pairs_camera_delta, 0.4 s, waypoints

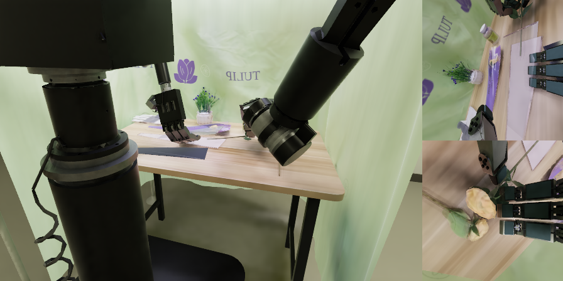R 179 -23 989, 22 93 31, -29 36 -89, 9, tips -111 -72 125, -88 -85 116, -63 -101 117, -43 -121 111. L -150 -96 1036, 28 -10 96, 74 66 -15, 114, tips -111 41 144, -161 174 130, -134 194 129, -109 215 122. Camera 408, 0 -92 -38

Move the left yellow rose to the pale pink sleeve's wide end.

R: position x=-30 y=+4 z=+13 rotation rx=+0.8 ry=-0.9 rz=+1.7 grip=-1 thumb thumb_x=+0 thumb_y=+0 thumb_z=+0 index index_x=+0 index_y=+0 index_z=+0 ring ring_x=+0 ring_y=+0 ring_z=+0 | L: position x=+0 y=+0 z=+0 thumb thumb_x=+0 thumb_y=+0 thumb_z=+0 index index_x=+0 index_y=+0 index_z=+0 middle middle_x=+0 middle_y=+0 middle_z=+0 ring ring_x=+0 ring_y=+0 ring_z=+0
